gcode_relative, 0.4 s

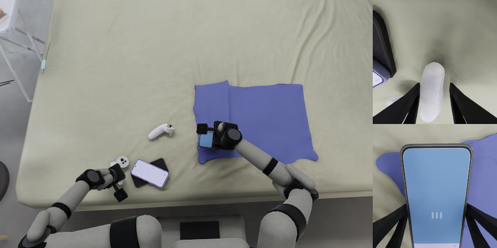R 469 -89 67, 2 17 -98, 98 -17 -1, 77. L 337 359 20, 22 -3 -98, -48 87 -13, 40. Camera 46 46 1167, 42 0 -91, -4 -100 -2

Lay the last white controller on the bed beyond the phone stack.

T1 G91 G1 X0.0 Y0.0 Z0.0 A0.0 B0.0 C0.0 S61.3
T2 G91 G1 X0.0 Y-0.2 Z0.4 A0.0 B0.2 C-0.1 S10.1
